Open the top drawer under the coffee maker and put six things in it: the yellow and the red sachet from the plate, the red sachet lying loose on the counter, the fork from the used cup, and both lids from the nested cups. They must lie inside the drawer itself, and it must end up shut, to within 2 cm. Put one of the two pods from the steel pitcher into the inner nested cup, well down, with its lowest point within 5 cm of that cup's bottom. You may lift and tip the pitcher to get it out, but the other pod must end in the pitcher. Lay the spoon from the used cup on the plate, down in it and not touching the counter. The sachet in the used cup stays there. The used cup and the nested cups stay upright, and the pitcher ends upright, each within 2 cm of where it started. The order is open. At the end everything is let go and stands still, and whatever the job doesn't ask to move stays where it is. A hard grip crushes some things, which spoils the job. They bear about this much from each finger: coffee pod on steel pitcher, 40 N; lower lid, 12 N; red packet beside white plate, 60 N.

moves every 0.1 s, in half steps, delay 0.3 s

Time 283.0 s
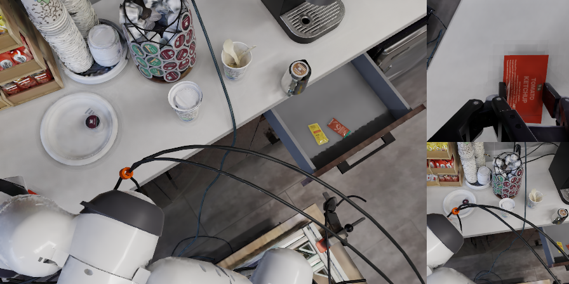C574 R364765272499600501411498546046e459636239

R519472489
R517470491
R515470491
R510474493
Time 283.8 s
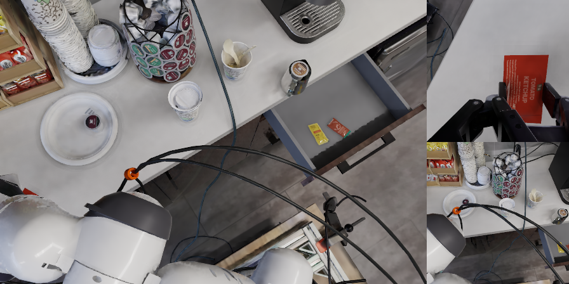C574 R366758271500600501411500545046e463632237

R496506500
R494504502
R492504503
R492504503
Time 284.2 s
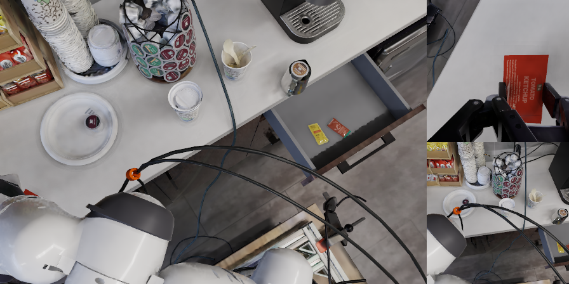C574 R367758270500600500411501545046e463631237

R492504501
R492504501
R492504501
R504484506
R513466509
R543464517
R573466521
R601472522500498498490
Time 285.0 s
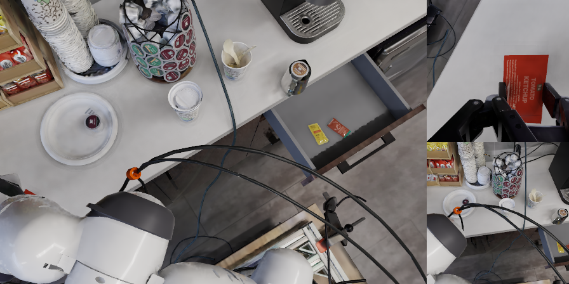C574 R367758271500600499411500545046e464630238

R587480514
R592482510
R596484510502498500490
R605486513
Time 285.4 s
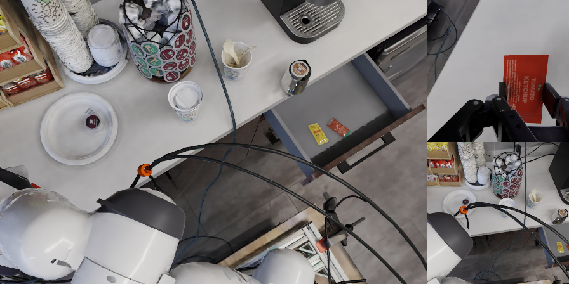C574 R375755276500600499410501544046e468627238

R592486510
R595484512502498502490
R599482514
R607482517502496502490
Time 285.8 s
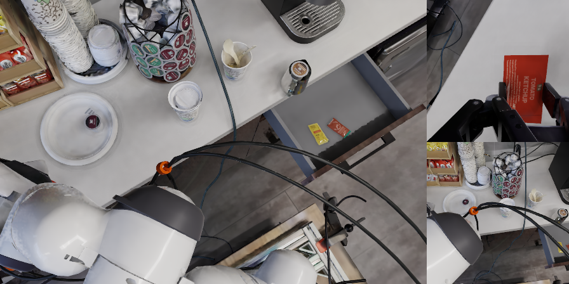C574 R386755278501600499410501544046e474622238

R591482512
R593482512
R595484512
R605484515502498500490
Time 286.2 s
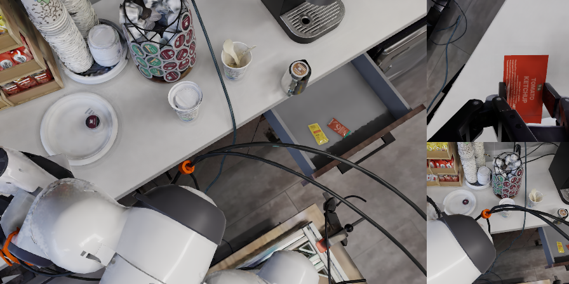C574 R398754282500600499409501542046e480617238

R589484512
R591484514
R593484514502498502490
R603484517
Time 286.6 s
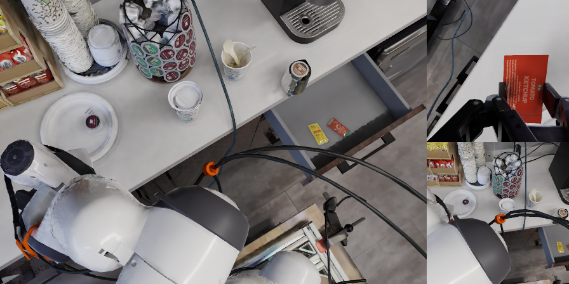C574 R410754285501600499409501541046e486614237

R587484512
R589484512502498502490
R592484510
R599484512502496502490
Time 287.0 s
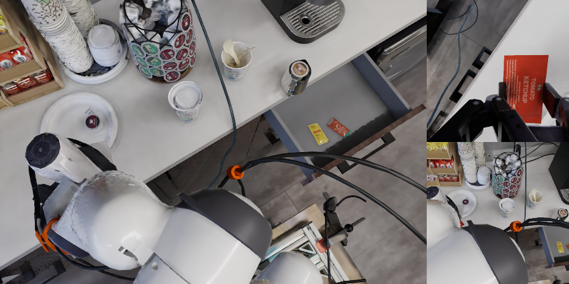C574 R421754289501600499409501541046e492611237

R584486509
R586484509
R589484512
R597486514500498502490
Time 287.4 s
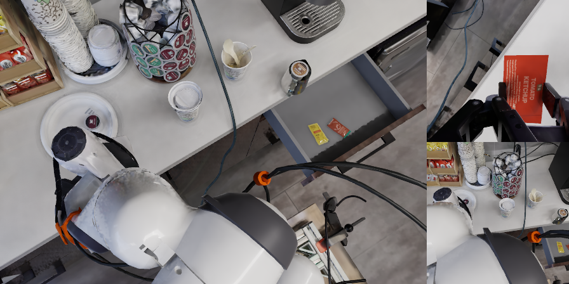C574 R433753292501600500408501539046e497609235

R582486509
R584486509502498502490
R586486509
R595488512502496502490
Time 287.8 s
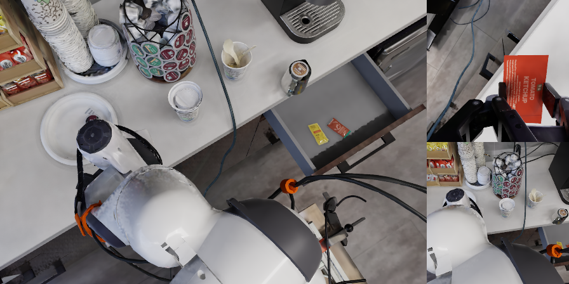C574 R445753295501600499408501538046e502607234

R582488509
R583488511
R585488511
R595490514502496502490
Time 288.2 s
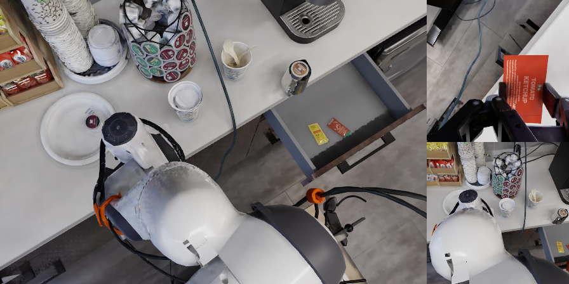C574 R456753298501600499407501538046e507606233

R579490511
R581492511
R583494513504496500490
R593496516504494500490
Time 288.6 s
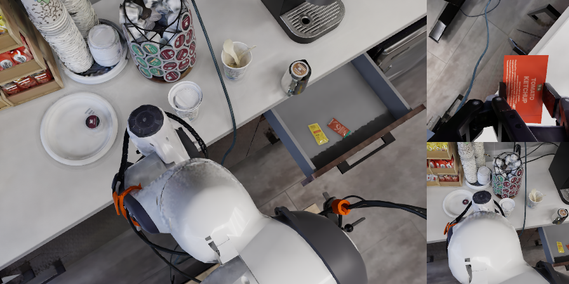C574 R468753302500600498407501537046e511605233

R577496511504496500490
R579498513
R581500513502494500490
R591502518502494500490
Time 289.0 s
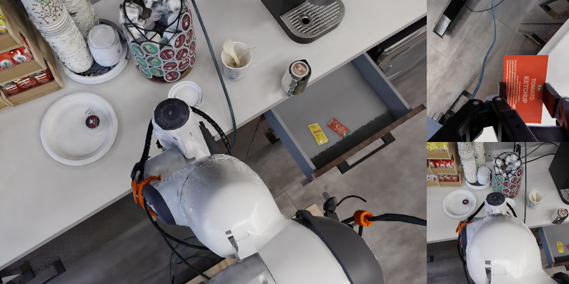C574 R480753305500600499407501536046e514604233

R575500513
R577504515
R579508517
R589512520502496500490
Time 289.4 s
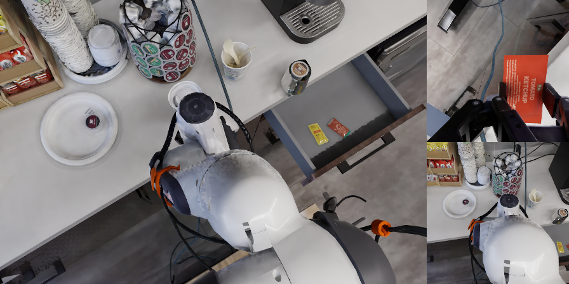C574 R491754309500600499406500535046e516604233

R573512515
R575516519
R575518521502496500490
R584522527
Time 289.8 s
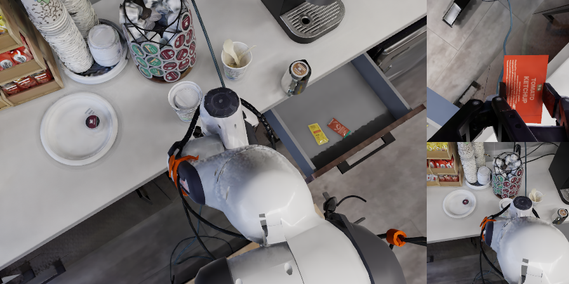C574 R503755312500600499406500534046e518605235

R571518525
R572520529
R574522533500496498490
R584524537
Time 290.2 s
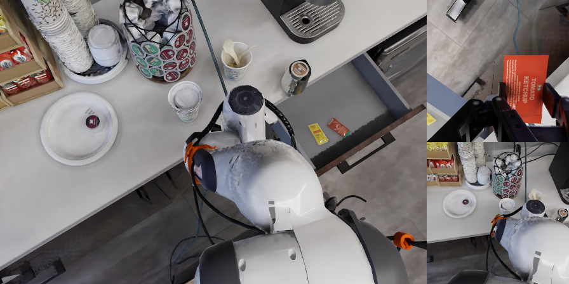C574 R514757314499600500405499532046e518606238

R572522533
R576524533
R578526535500496498490
R586530538
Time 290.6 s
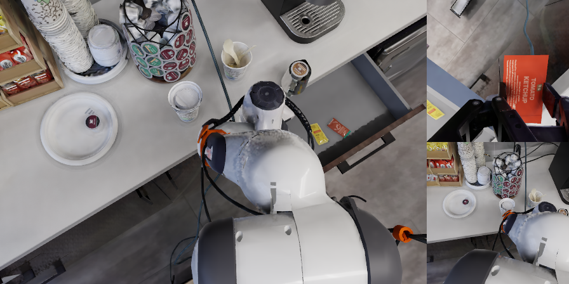C574 R524760318499600500405499531046e518607243

R570524533
R570528533
R570530535
R578534539500496498490
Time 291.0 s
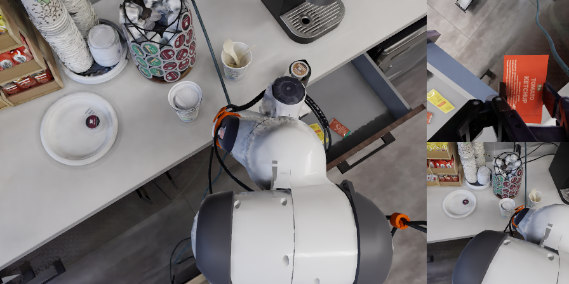C574 R535763322499600500405499530046e518610250

R566528534
R570530535e523532550
R572530537e529534550
R580532541500496500490
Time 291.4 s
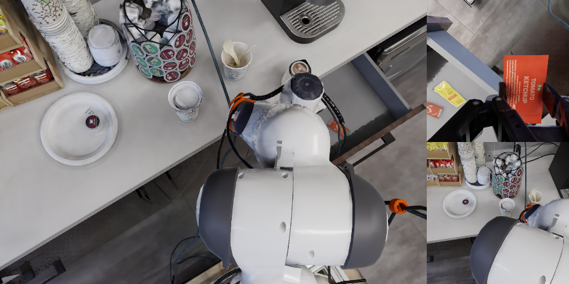C574 R546767326499600500404499529046e519614256

R566526534
R568528534
R568530536
R576532539
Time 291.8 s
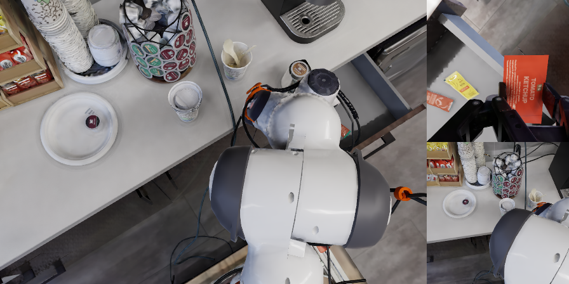C574 R557771331500600500404500528046e523618263

R562526532498498500490
R566528534
R568530536498496502490
R576532541
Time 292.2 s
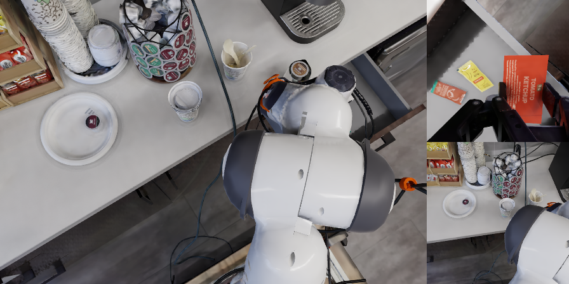C574 R567775335501600500404501527046e527623269

R564526534
R568528534
R570530537500496502490
R578532541
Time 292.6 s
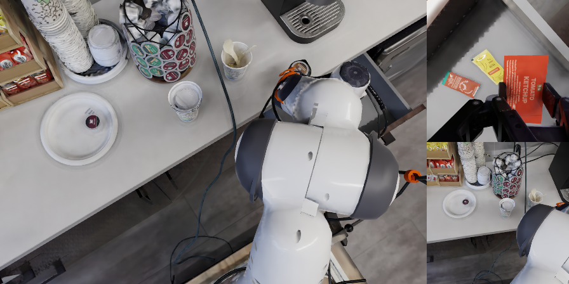C574 R577779339501600500403501526046e532629274

R564526534
R568528536
R570528539
R577530543498496502490
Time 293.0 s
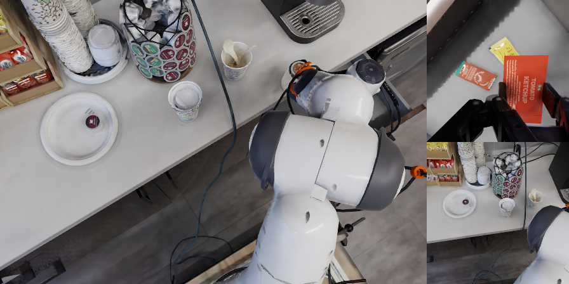C574 R588783343501600500403501525046e537635278

R564524536
R570528539
R574530539
R583532543500496500490
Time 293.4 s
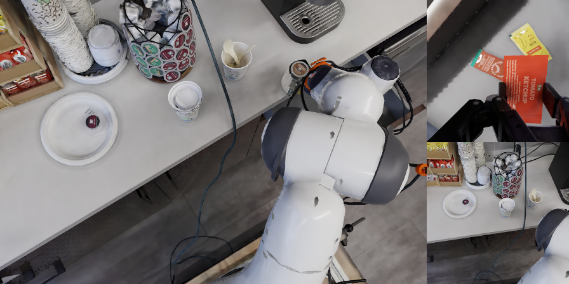C574 R598786347500600500403500524046e543642281

R570526537
R572530537
R574532539498496500490
R581536543
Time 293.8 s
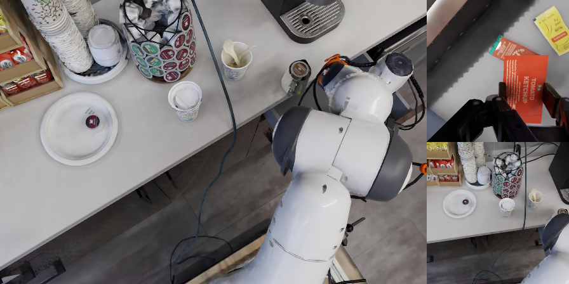C574 R608790351500600501403500523046e548650283

R568530536
R560546532498494500490
R549556525498494498490
R541560525498494498490
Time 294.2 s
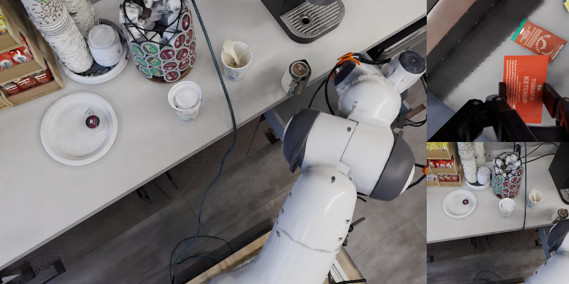C574 R618795355499600501403499523046e554659285

R535556520496496498490
R529544518
R521534515
R517526513
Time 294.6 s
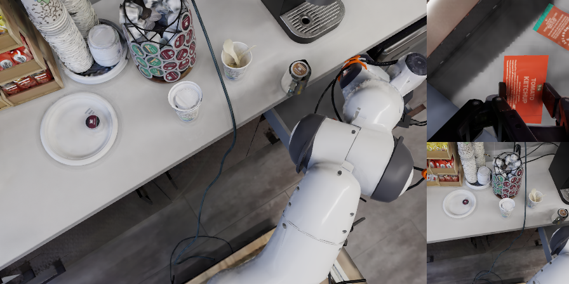C574 R623803357499600501402499522046e558669285

R511522511
R509518509
R508516506
R508516506
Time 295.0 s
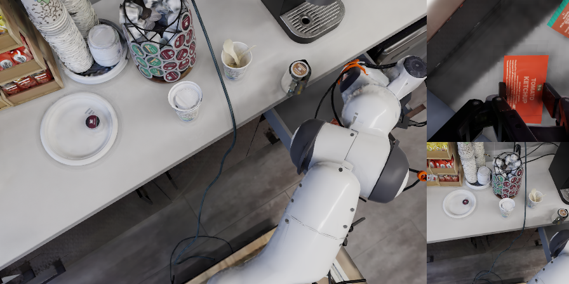C574 R625808358499600501402499521046e559675286

R508516505
R508510505
R508504505498500498514
R508500505498500498509
